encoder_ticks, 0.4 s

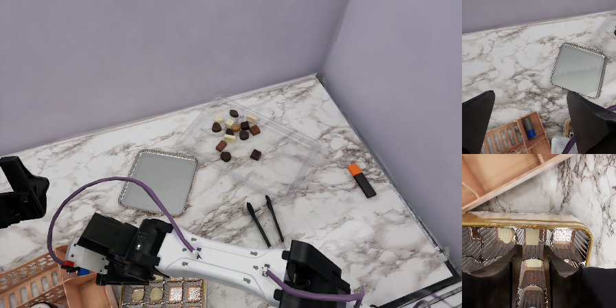R joints 54 137 121 -46 -11 -18, 309 151 72, 12 49 -86, 96 -28 -2, 24. L joints -6 84 88 -29 5 2, 434 252 336, 89 -18 -42, -19 -98 1, 87. Camera 122 -9 765, 50 -18 -85, -33 -94 0
2667,3603,3425,1526,1928,1849,24,1977,3009,3054,1723,2106,2069,87

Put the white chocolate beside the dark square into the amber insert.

2625,3527,3437,1520,1908,1839,24,1977,3009,3054,1723,2106,2069,87
